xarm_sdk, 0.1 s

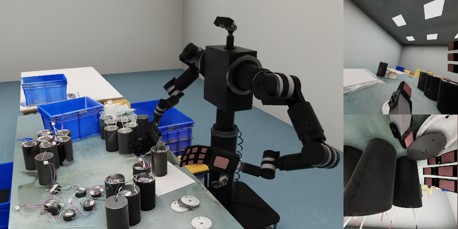R 499 -248 33, 21 28 -94, 84 45 32, 78, tips -33 89 162, 2 177 200, -14 194 170, -12 213 141. L 346 481 183, 77 -1 -63, -63 -2 -77, 122, tips -34 -91 164, 70 -223 214, 66 -250 188, 61 -267 155. Camera 950 1613 960, -32 -88 -34, -94 34 0
right.set_servo_cartesian([499.0, -248.0, 32.9, 161.2, -7.9, 120.8])
right.set_gripper_position(565)
right.move_thumb(-33.5, 88.6, 161.6)
right.move_index(1.9, 176.9, 199.9)
right.move_middle(-14.0, 193.6, 169.7)
right.move_ring(-11.7, 213.0, 141.2)
left.set_servo_cartesian([346.4, 481.3, 182.8, -129.3, -1.2, -89.7])
left.set_gripper_position(850)
left.move_thumb(-34.2, -91.0, 164.0)
left.move_index(69.5, -223.1, 214.2)
left.move_middle(65.8, -250.0, 188.5)
left.move_ring(61.1, -267.0, 155.2)

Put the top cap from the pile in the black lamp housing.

right.set_servo_cartesian([497.7, -247.8, 38.6, 161.1, -7.9, 120.8])
right.set_gripper_position(558)
right.move_thumb(-33.9, 88.6, 161.5)
right.move_index(1.9, 177.2, 200.2)
right.move_middle(-14.4, 193.3, 169.4)
right.move_ring(-11.9, 212.9, 141.1)
left.move_middle(65.7, -250.0, 188.5)
left.move_ring(60.8, -267.0, 155.1)
